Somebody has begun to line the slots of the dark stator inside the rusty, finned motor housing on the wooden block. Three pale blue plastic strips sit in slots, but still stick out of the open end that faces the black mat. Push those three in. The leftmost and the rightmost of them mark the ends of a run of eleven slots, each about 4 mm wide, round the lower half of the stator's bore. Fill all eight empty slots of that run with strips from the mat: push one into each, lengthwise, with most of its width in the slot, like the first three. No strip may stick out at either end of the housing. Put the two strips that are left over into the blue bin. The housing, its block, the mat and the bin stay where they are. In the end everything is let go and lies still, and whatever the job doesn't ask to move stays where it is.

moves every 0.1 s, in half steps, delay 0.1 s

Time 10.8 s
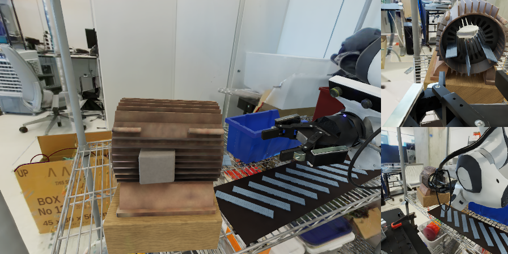C525 R544549333403520488486492599068e611435275

R468508522488510507500
R471508519490508507500
R476508519492506506500
R479508518493506503500
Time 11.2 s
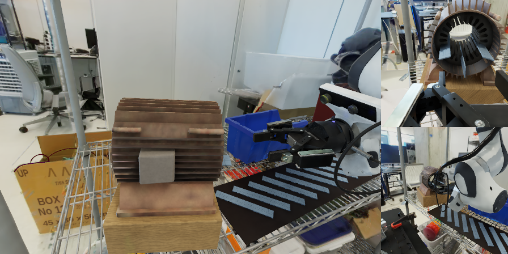C525 R540551335402516491490497599068e610438278

R482508519494506502500
R483508516494506502500
R483510516494506502500
R485508515494506501500
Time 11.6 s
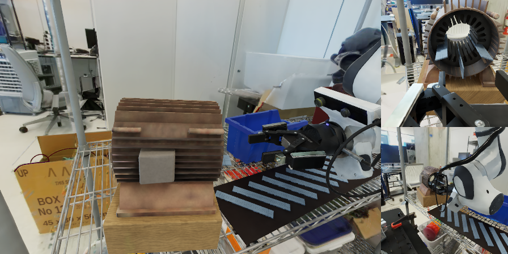C525 R538553336401514492491498600068e610440279

R488506514496504500500
R492502512
R494500511
R496500511
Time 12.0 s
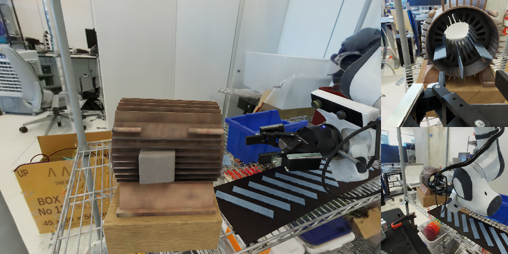C525 R537553336401513492492499600068e609441280

R496500511
R497500508
R498500505
hold
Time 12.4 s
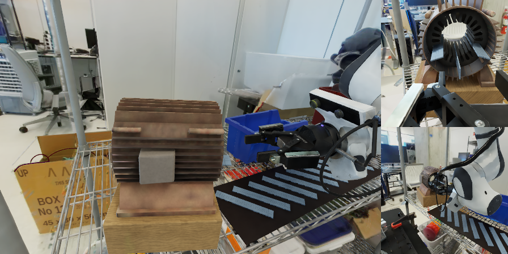C525 R537553337401514493493500600068e609441280

hold
hold
hold
R478500494
R455498487
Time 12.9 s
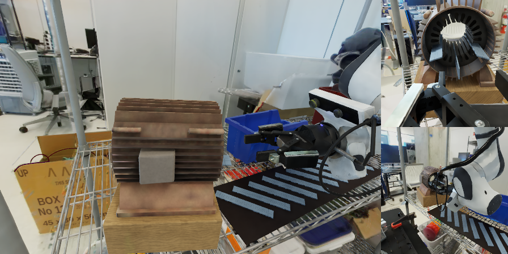C525 R536553337401514494493500600068e609441280

R431498482500498500500
R416498477
R415500480
R418500485
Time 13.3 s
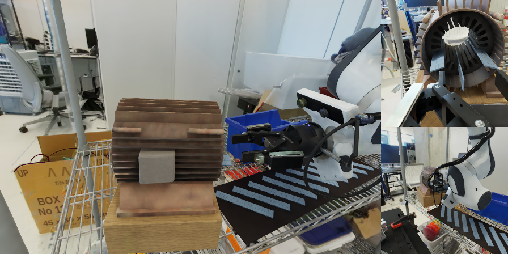C525 R527553335401513493493500600068e606441279

R423500492
R427500497
R452500499
R475502502
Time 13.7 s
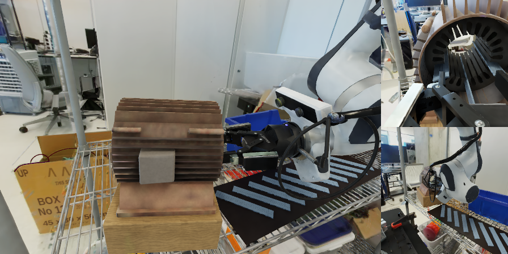C525 R514553333401514493493500600068e602441278

R522502506488500498460
R561502511475502498460
R590502512464504498460
R607500506456504499460
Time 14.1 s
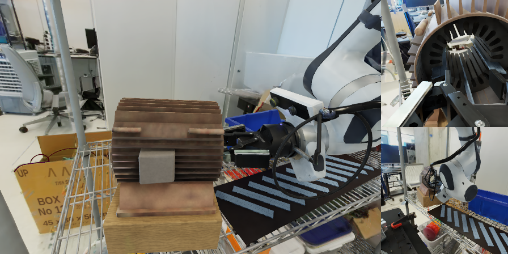C525 R515554335401515493494507600049e601441278

R586494498466502502465
R560500487463502501475
R533504480459500500485
R514510477452500499500
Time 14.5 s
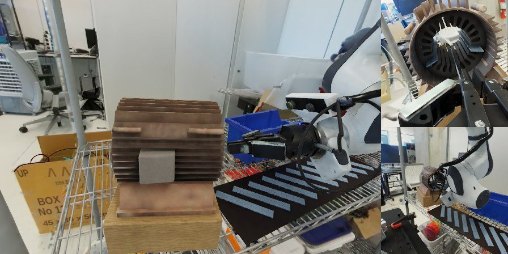C525 R527555338401515495499526596010e606442280

R508514477450500500500
R507516482450500500500
R508518483448502500500
R507518486448502500500
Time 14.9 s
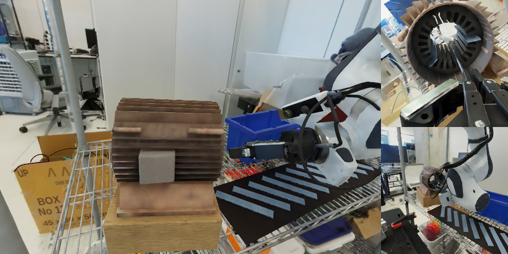C525 R527557336401515495503550587007e606443281

R507516491448502500500
R508508492463500501500
R507502495479498502500
R487496495491496504500
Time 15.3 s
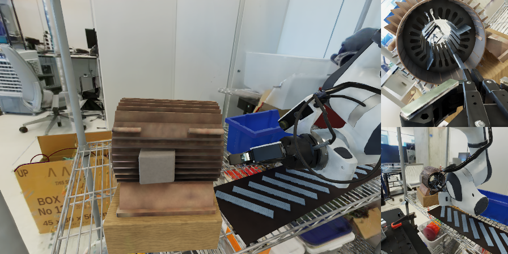C525 R528561336401515495507568573007e606445282

R466492493497494503500
R468492492499494503500
R462496492
R463500494
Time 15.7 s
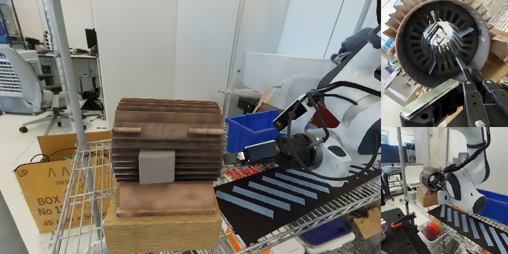C525 R524560335401514493505570571007e605446282

R463500496
R473502498
R478502499
R481502502
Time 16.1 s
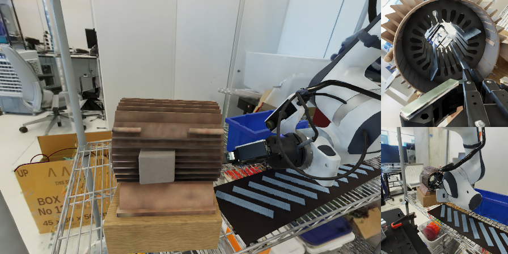C525 R519560334401514492504570571007e604446282

R481502502
R480502500
R480502500
R480502498
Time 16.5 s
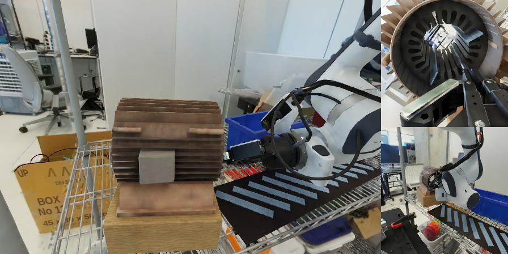C525 R516560334401514492504570571007e602447282

R485500500
R489500500
R496500502
hold
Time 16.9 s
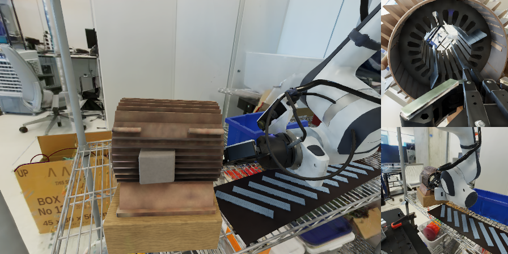C525 R514560334401514492504570571008e601447282

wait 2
R525498502500500500507
R547496504500500500507
R576498509501500497526
R598496510503500497521
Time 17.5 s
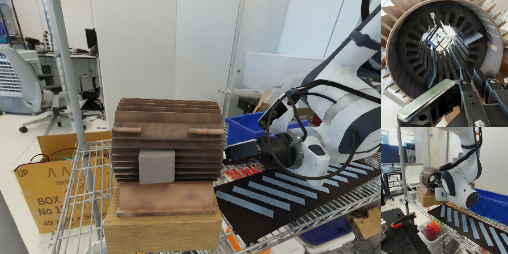C525 R516561335401515493506570571016e602447282

R610492507502498495518
R610490507505496491508
R605492507506496489500
R599490508507494486500
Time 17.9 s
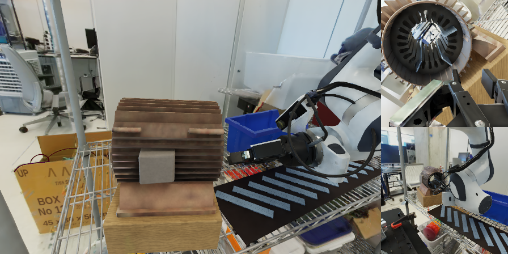C525 R530563340402520495510568572036e607447283

R574486501506494489500
R575490503507494486500
R579494506506494484500
R588500512507494482500
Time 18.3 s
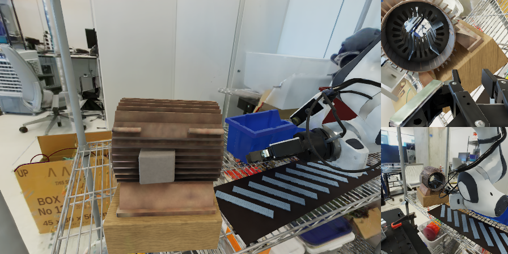C525 R542564344404526495514565575036e610445282

R575498512506496484500
R578498514506496482500
R581502516506496482500
R588504519507496480500
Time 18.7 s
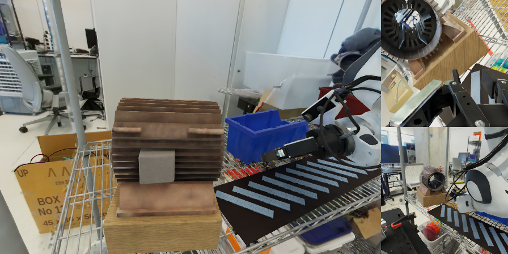C525 R553566348406534496519561577036e612444282

R574500514506496482500
R578500514506496482500
R581502517506496482500
R589504521507496480500
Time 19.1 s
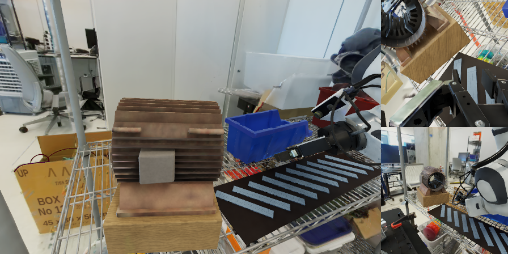C525 R565568352410543497524556579036e614444282

R574502514504498485500
R576502515504498485500
R581506516506496482500
R591510520507496480500
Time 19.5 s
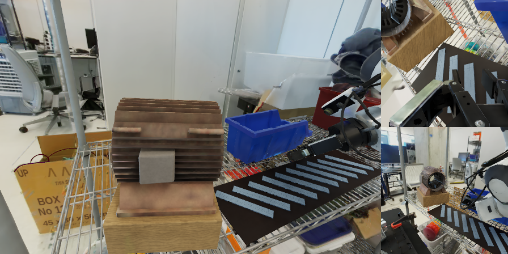C525 R576570356413550499529551581036e616443282

R574506516506496482500
R577510517504496485500
R580514518506496482500
R590518522505496481500
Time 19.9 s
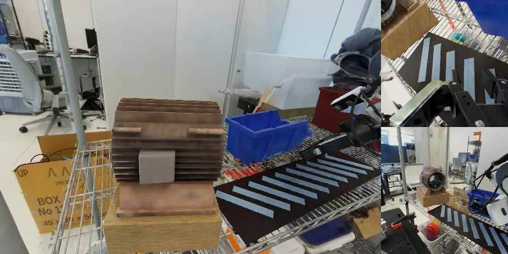C525 R587571360418558502534546582036e617443282

R574516516504496485500
R577518517504494485500
R582520519506494482500
R591524524507494480500
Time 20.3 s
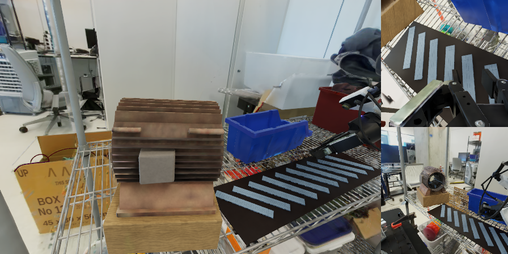C525 R598573365423564504538540584036e619444283

R575520518506494484500
R578520519506494484500
R582522519506494482500
R593524523507494480500
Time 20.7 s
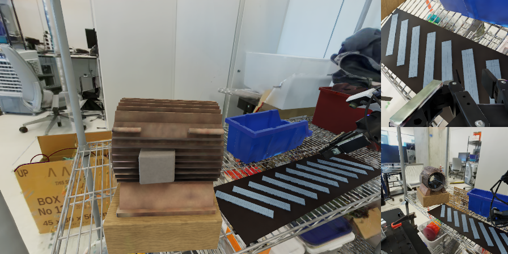C525 R609575369429570506541534584036e621446284

R577520517506492484500
R580520518506492484500
R585522520507492482500
R593524523508492479500
